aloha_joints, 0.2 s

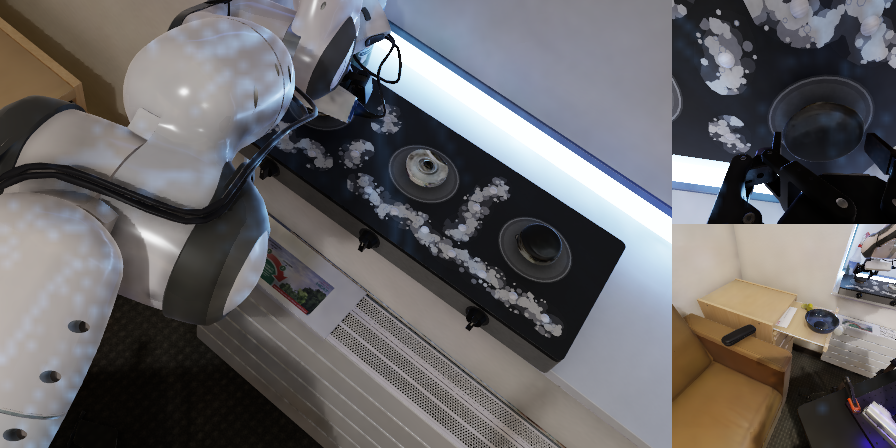R joints -30 64 3 -59 -4 144 0, 764 -414 118, 32 -17 -93, 48 88 1, 90. Camera -3 -211 885, 54 -21 -82, -10 -98 18
[-0.532, 1.116, 0.060, -1.022, -0.070, 2.508, -0.004, 1.00]

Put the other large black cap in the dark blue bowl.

[-0.528, 1.104, 0.053, -1.051, -0.074, 2.537, 0.004, 1.00]
